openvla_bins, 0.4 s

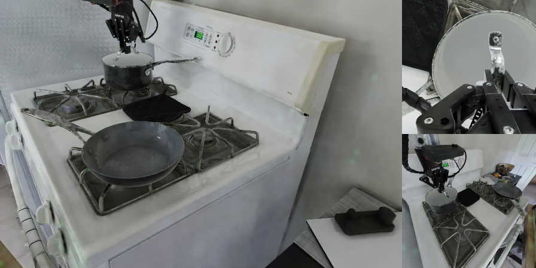R -249 -281 906, -4 85 53, -84 -32 44, 16. Camera 412, 5 -85 -53

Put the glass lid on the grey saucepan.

128 121 123 129 126 129 140
